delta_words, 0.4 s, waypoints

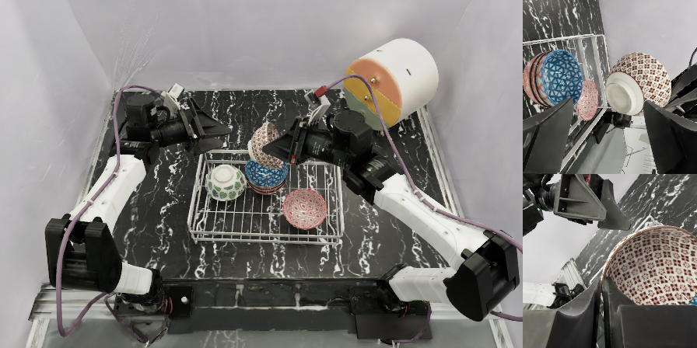R 8 642 468, -86 14 49, 46 64 62, 4. L -111 685 533, 85 25 47, 36 -92 -17, 72. Camera 960, -1 85 52, 100 2 0

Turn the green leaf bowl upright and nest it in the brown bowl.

R right 19 down 38 near 30 tipnear 1 tipright 26 close 4 L left 9 down 53 near 5 tipaway 5 cw 8 tipleft 22 close 1
